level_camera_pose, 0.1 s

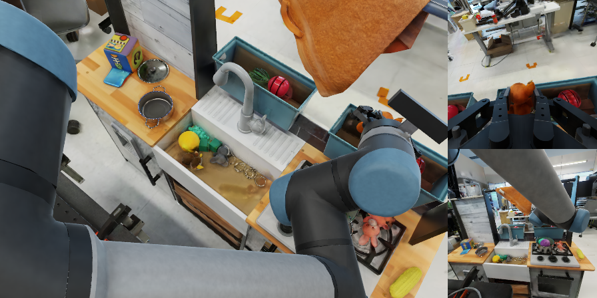R 313 522 327, 43 60 68, 75 18 -64, 32. Camera 772, 0 89 46, 100 0 0
R578631332543560568575518436032

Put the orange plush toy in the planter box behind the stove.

R578632333540565565576515437000
